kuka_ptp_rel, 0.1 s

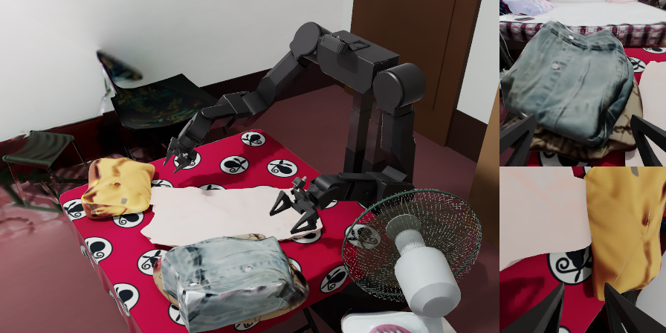R joints -33 25 21 -81 0 37 71, 555 -283 94, 56 -22 -80, 63 -52 58, 41. L joints -1 -6 1 113 4 1 -42, 450 225 150, 94 0 -33, -1 -100 -2, 99. Camera 1260 1243 1230, -46 -68 -56, -83 56 0

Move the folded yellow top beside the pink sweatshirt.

R: PTP_REL {A1 -0.48, A2 0.01, A3 0.62, A4 0.67, A5 0.49, A6 1.02, A7 -0.08}
R: GRIP(40.5)
